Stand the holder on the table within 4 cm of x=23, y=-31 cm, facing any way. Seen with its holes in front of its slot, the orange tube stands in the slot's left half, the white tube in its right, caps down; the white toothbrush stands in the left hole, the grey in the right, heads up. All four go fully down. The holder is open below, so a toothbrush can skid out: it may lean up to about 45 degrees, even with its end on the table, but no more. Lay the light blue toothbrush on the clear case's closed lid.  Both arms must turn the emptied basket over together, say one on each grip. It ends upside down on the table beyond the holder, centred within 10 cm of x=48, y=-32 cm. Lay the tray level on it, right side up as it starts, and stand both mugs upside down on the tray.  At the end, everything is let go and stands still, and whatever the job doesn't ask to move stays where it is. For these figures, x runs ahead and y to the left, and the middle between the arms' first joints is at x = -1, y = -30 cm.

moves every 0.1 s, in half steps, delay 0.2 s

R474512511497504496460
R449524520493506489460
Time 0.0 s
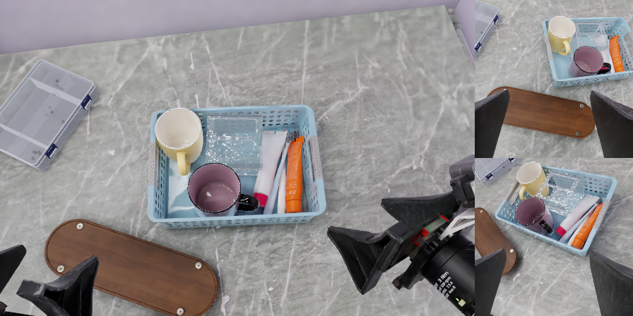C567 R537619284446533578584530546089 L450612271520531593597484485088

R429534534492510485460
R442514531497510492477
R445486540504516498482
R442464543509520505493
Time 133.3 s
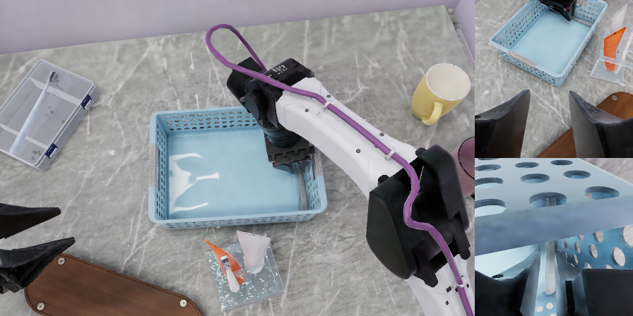C567 R530683324530595511595469507016 L444630283582521554555499417044

R507496507508500497500
R505510505
R506518503
R506520501
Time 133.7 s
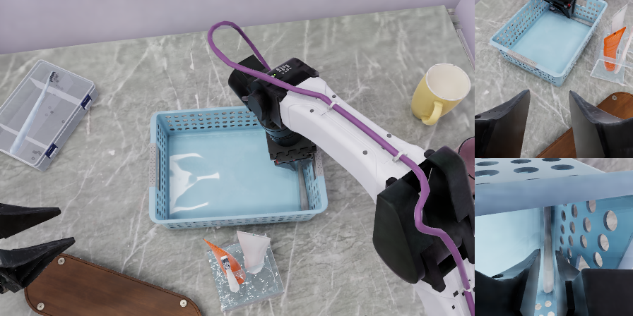C567 R530681325529594514595470506016 L444630283582521554555499417044

R506516501
R506510501
R504506500
R506506499
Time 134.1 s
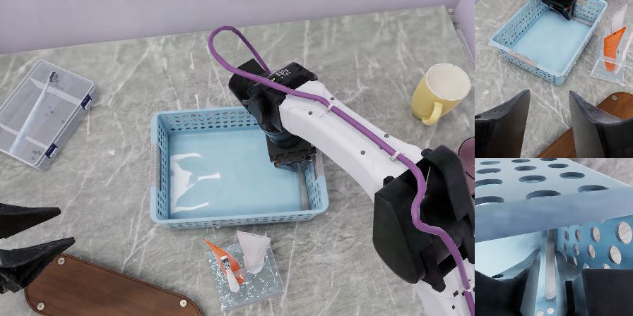C567 R530683325530594515595469506016 L444630283582521554555499417044

R506506499
R504506498
R504506498
R504506498
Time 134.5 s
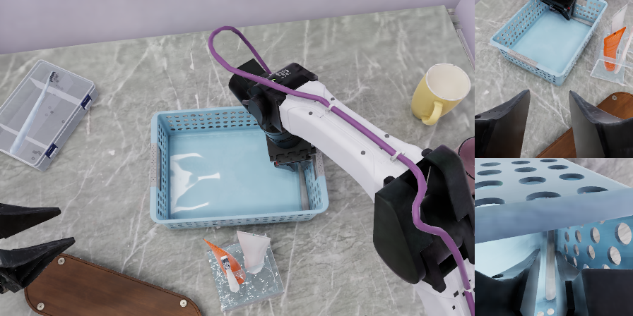C567 R530683325529594516595469506016 L444630283582521554555499417044

R504504498
R504504498
R504504498
R504504498
R502504498
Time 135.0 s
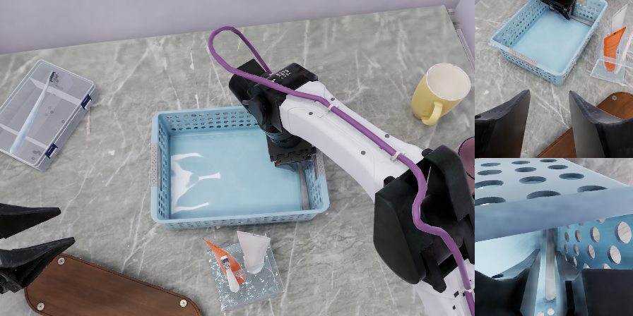C567 R531683325530594516595469506016 L444630283582521554555499417044

R502504498
R502504496498500500493
R502504496498500500493
R500504496498500500495
R496502498
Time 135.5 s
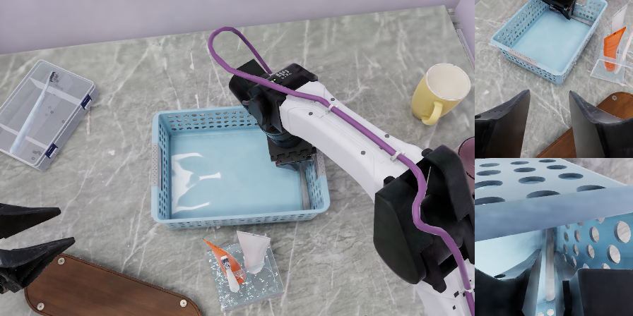C567 R531684325531593517594467505009 L444630283582521554555499417044

R496502498
R496502498
R496502498
R496502498
R498502498498500502491
R498502498498500502491
R498502498498500502492
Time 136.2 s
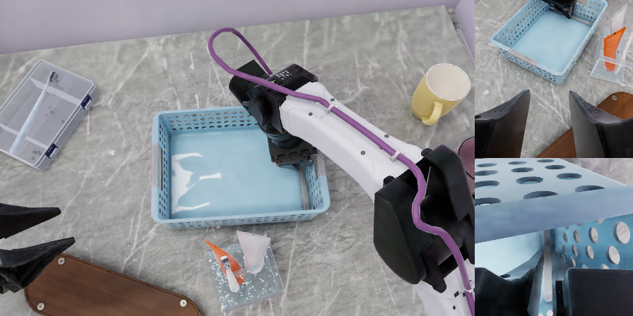C567 R531684325531593517594467505009 L444630283582521554555499417044

R496502498498500502492
R496502498498500502492
R490484499
R482466498
R476446499500500504492
R476432499503502506492
R474416495506500515492
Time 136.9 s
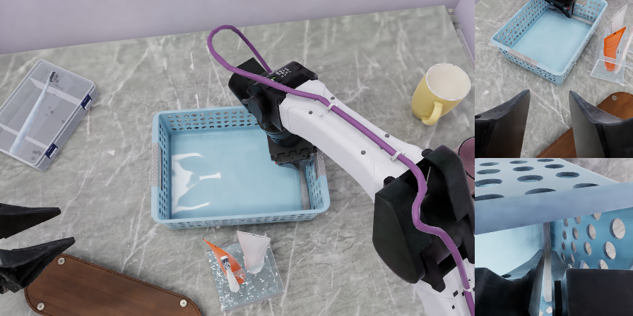C567 R531682326531594517594468505008 L444630283582521554555499417044

R473406489510500521492
R467378490518498532492
R462342495529496544492
R464326496534494550492
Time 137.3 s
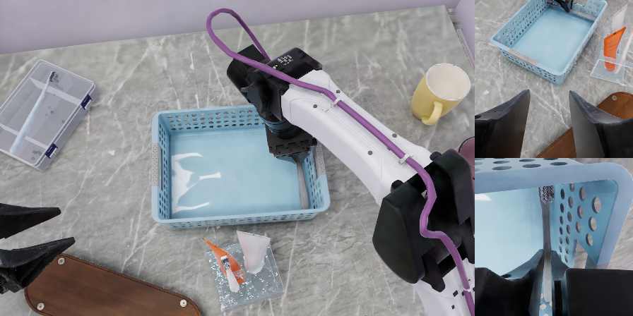C567 R529675326527595517596471505008 L444630283582521554555499417044

R464330500536494555492
R469384506527494542492
R475438509517496526492
R481480508508496515492
